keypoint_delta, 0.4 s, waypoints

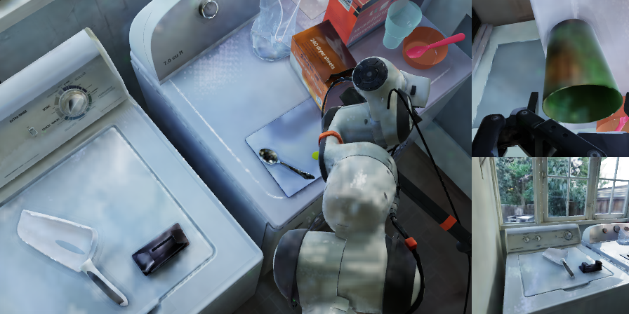R 420 1209 593, 47 85 25, -47 0 88, 84. Camera 1295, 0 94 34, 100 0 0

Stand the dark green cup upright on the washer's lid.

R500501499498499504502499496
